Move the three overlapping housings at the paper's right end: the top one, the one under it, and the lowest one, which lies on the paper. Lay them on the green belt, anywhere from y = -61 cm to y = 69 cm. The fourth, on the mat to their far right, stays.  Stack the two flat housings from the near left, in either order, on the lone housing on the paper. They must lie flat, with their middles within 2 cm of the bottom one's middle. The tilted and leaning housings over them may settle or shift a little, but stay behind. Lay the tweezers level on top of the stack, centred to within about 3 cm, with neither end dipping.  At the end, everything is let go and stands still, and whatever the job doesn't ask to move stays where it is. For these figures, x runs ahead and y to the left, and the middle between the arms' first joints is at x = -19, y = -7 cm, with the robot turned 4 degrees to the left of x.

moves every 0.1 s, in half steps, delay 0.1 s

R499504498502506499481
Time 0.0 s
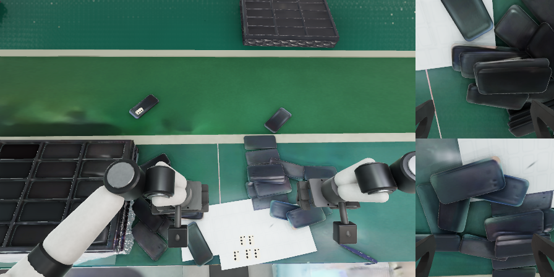C564 R578655279498600499400498498089e640579225 L489657277500600497400500498089e431598218

R501508494504514495481
R499512491507524493490
R501518487511532491500
R503522483511534491500
R505522482509536489500e498480487
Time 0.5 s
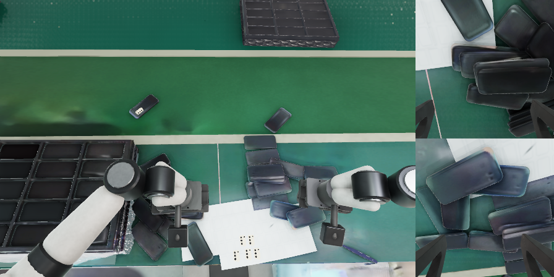C564 R576656280502600507402501518069e641578223 L489657277500600497400500498090e431598218

R506522484509536489500e496484493
R504510495514534488500
R501504504517536489500
R496514491512536489500
R491512494513534491500
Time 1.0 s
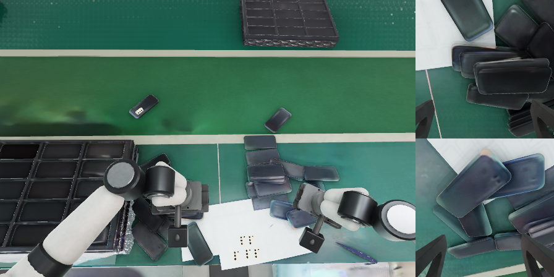C564 R578662276515598512414507550069e640577222 L489657277500600497400500498090e431598218

R492508498516534492500
R493512493513534491500
R492514491513534491500
R489520488512534492500e476532536
R492524484510534493500e470526544
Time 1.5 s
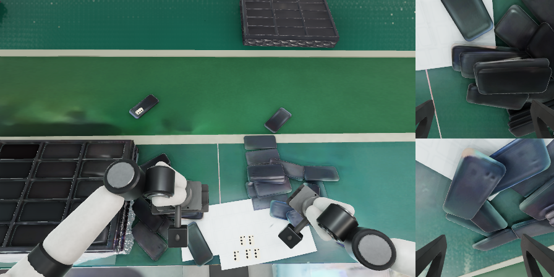C564 R577664276527594519432505573069e638585225 L489657277500600497400500498090e431598218

R498506504510518493500
R492498513512514497500
R499512496508520494500
R499518491507524493500e467510544
R496510493504512495500e472490541
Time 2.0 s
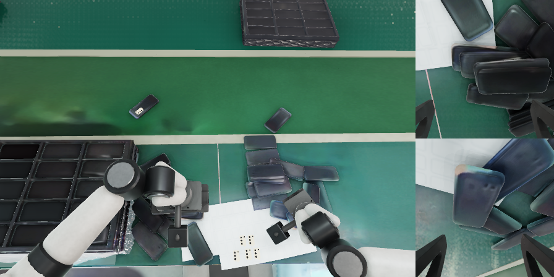C564 R576669273536592517453502588069e631591233 L489657277500600497400500498090e431598218

R496500505507508496500
R497502507508510497500
R499512496504510495500
R499510496504510495500
R498504504507510496500
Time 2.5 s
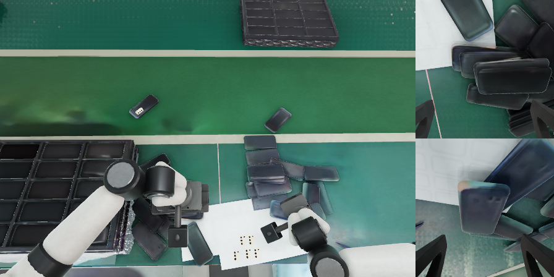C564 R575672271541590516462501593069e624590242 L489657277500600497400500498090e431598218

R498504501505508497500
R500506500503506498500
R502508499
R504510495501504497500
R504512492e477490520
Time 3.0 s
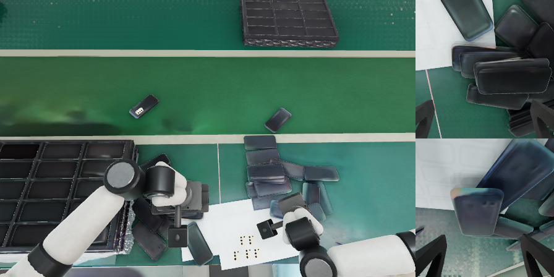C564 R574673272543589516468498595069e618588249 L489657277500600497400500498090e431598218

R504512495501504497500e477488520
R501506504
R501506502503502498500
R505506497
R506504498
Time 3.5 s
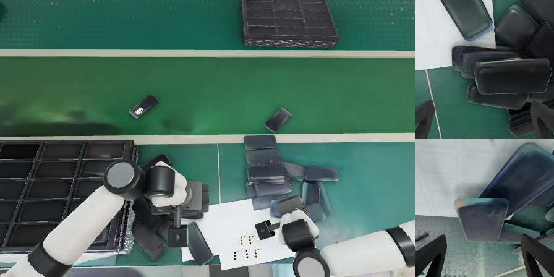C564 R574676271544589515471498596069e614588252 L489657277500600497400500498090e431598218

R506502498e492492506
R506502498e492492506
R504498502
R502498503
R506502498
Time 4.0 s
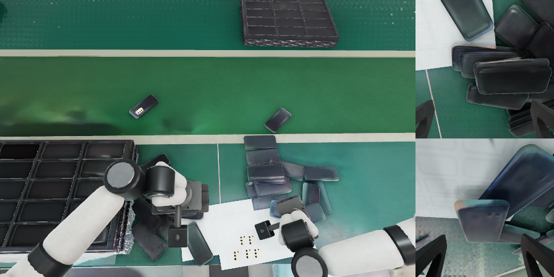C564 R574676271544588515471498596069e613587252 L489657277500600497400500498090e431598218

R504500499
hold
hold
hold
hold
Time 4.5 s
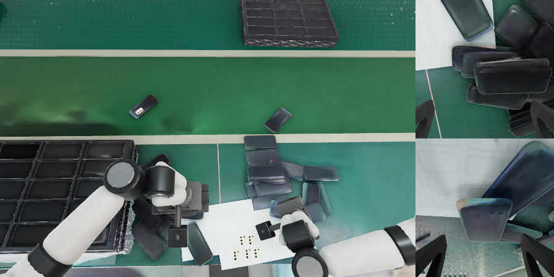C564 R575676270545588515471499596069e613587253 L489657277500600497400500498090e431598218

hold
R501506502
R501512502502500499500
R500516500
R496516498
R498514497
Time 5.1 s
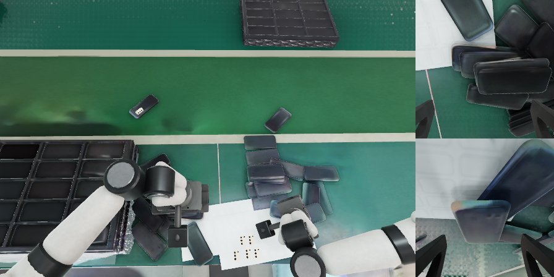C564 R575678271546588516472498596069e612588253 L489657277500600497400500498090e431598218

R497512499500502500500e493506504
R497510499e492506506
R497510499
R497510502
R497512499
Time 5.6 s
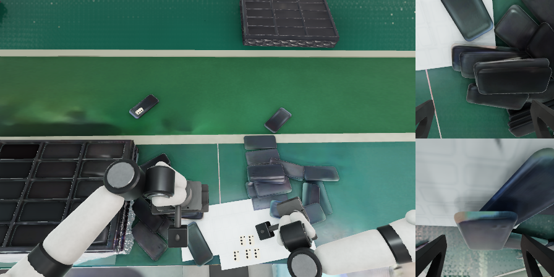C564 R576681270547587514472499596069e612590253 L489657277500600497400500498090e431598218

R496512501
R494510502
R494510502
R492510503
R495510503
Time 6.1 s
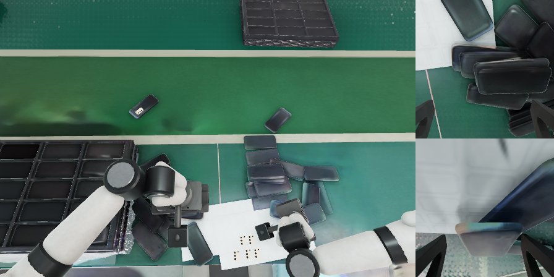C564 R576683270547587514473499596069e611592253 L489657277500600497400500498090e431598218

R495506503e492502506
R494504502e492498506
R496500501
R494498506
R497498502
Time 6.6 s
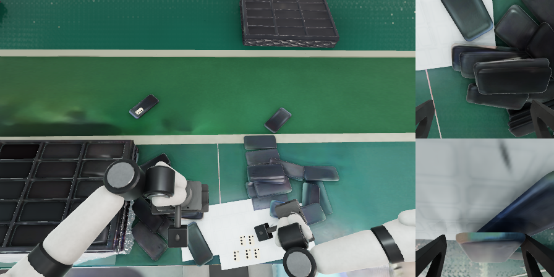C564 R576685270546587514473499596069e611593253 L489657277500600497400500498090e431598218

R497498502
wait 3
R498500501500500500491
R498500501502500499491
R498500501502500499482
R502502496499500498482
